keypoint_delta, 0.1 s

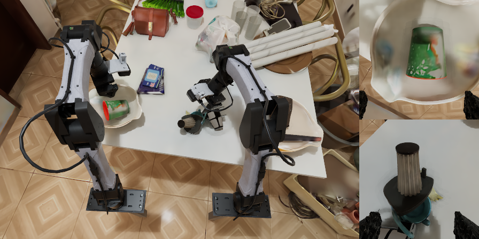R 86 702 428, -47 86 -18, -52 -11 85, 66. L -259 651 477, 0 100 8, 43 7 -90, 90. Camera 858, 1 89 46, 100 -1 0

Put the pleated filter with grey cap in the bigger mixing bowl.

R488491498508498497504502483 L500500500502500496498500504
